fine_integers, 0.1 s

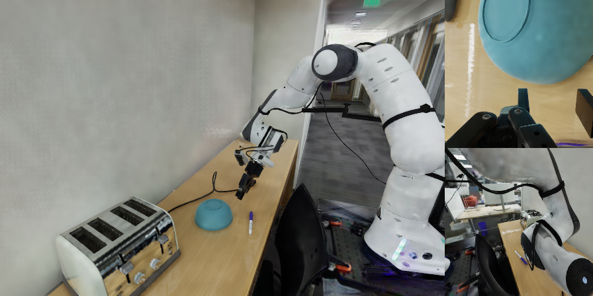R 532 -129 85, 29 67 -68, 0 -71 -70, 44. Camera 317 685 621, 32 -88 -34, -94 -34 0
53233,-12888,8487,-23414,1406,-3512,4393

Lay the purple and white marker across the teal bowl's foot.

50320,-11314,8534,-24165,-2876,-3187,3834
